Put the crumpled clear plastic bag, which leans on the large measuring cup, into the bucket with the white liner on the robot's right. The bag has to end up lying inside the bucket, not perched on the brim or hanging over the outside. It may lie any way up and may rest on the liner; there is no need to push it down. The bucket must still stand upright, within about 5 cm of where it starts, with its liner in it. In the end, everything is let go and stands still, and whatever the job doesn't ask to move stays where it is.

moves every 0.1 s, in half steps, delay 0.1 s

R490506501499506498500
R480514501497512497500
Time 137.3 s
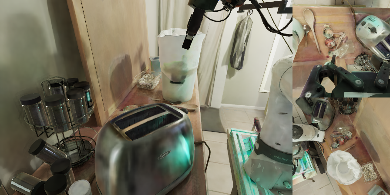C526 R529523388471595496480490403087e657478341

R459526501498522494500
R440538501496532493500
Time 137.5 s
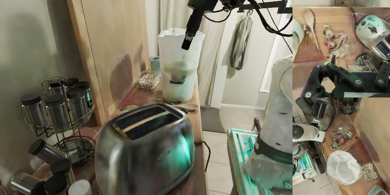C526 R528524389471596496477489403087e655477341

R423550502497540490500
R416558506494546487500
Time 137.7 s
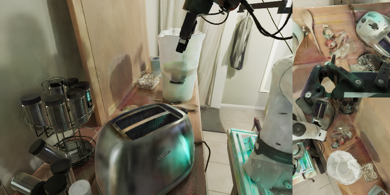C526 R523527388472596498468489406087e651474341

R413564508494548487500
R412564511493550485500
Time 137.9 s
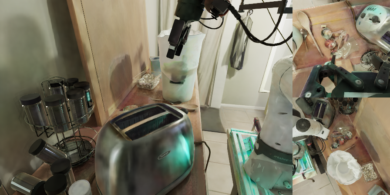C526 R517532388475597500458489410087e645469342

R411564512493552485500
R411560512493552485500
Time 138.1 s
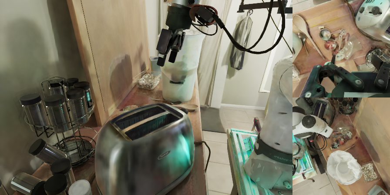C526 R512537388479598501447490416087e638465342

R411562512494552487500
R412564511494552487500
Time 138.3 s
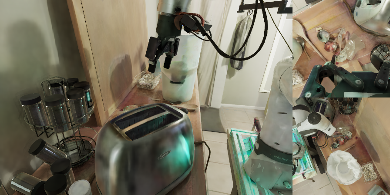C526 R506542388482598503437491423087e629461343

R414568510493552488500
R416572508491552486500
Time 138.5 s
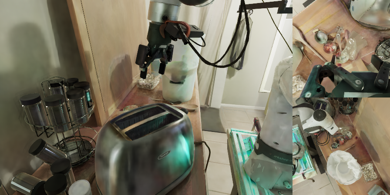C526 R501548389486599503427492432087e621458345

R418576509491552486500
R421578509491552486500
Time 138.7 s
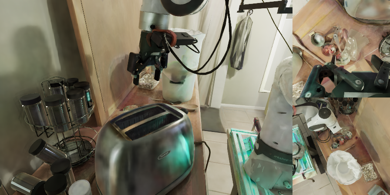C526 R496554389489599503419493442087e613457347

R424582509494552487500
R428584511494550487500
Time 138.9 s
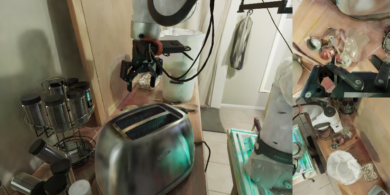C526 R491560388493600502412494452087e604456351

R437580512497546487500
R443574514495544488500
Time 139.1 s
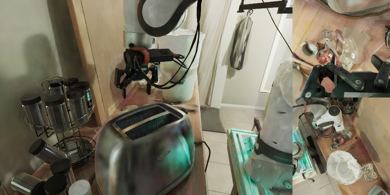C526 R488567388496600501407497463087e597456354

R453562513498532491500
R461550512500522494500
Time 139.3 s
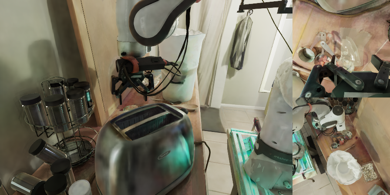C526 R485572389499600499404499472087e590456357

R469534510500514497500
R476522509502508499500
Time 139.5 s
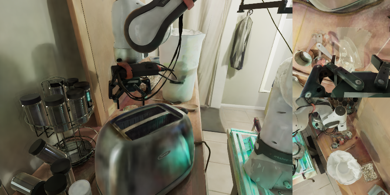C526 R483576389500600499403500475087e587457359

R484508509
R486500509
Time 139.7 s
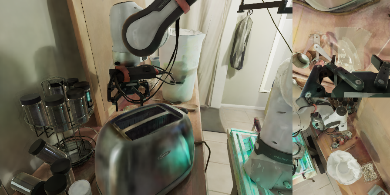C526 R482577389500600499403500475087e585457360

R491496508
R491496508
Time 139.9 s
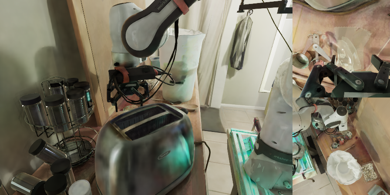C526 R482577389500600499403500476087e585457360

R492496506
R492496506
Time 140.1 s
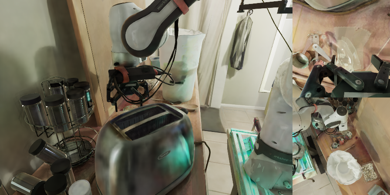C526 R482577389500600499403500476087e585457360

R494498505
R495500504
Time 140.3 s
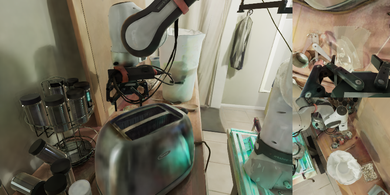C526 R481577390500600500403500477087e584457360

hold
hold
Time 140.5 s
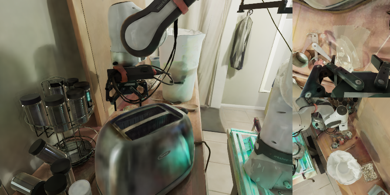C526 R481577390500600500403500477087e584457360

hold
hold
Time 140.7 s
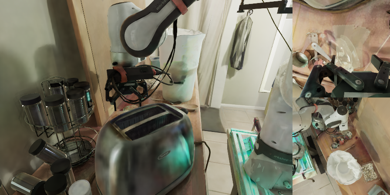C526 R481577390500600500403500477087e584457361

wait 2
R502516499
R502532499
R502560499500498500500
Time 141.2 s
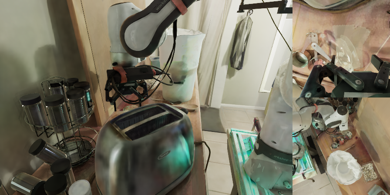C526 R481578390501600500403501477087e583458361

R502582499500496500500
R503588497
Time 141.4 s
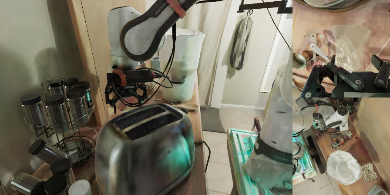C526 R480583390501600500403501476087e581458362

R503584497
R503566497
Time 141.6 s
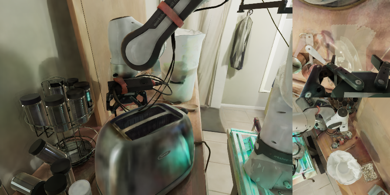C526 R480589390501600500403501475087e577460364

R504550499
R506532500
